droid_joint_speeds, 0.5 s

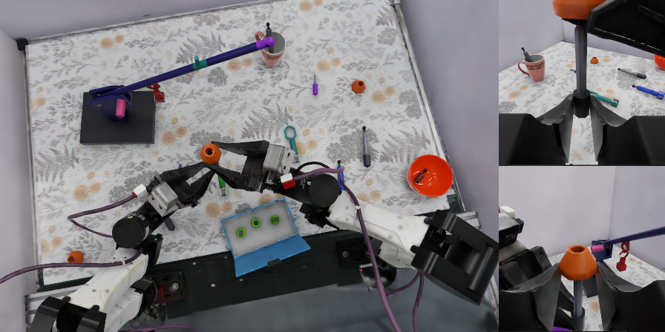R joints 50 86 35 74 -10 4, 259 54 287, 45 81 37, 87 -49 1, 38. L joints -27 78 12 82 32 -9, 257 70 204, 49 -84 24, -86 -51 -1, 18. Camera 116 9 883, 18 -3 -98, -18 -98 0

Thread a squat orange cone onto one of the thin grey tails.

[0.00, 0.07, -0.03, 0.08, 0.01, 0.00, 1.00, 0.01, -0.01, 0.01, -0.01, 0.01, 0.00, 1.00]
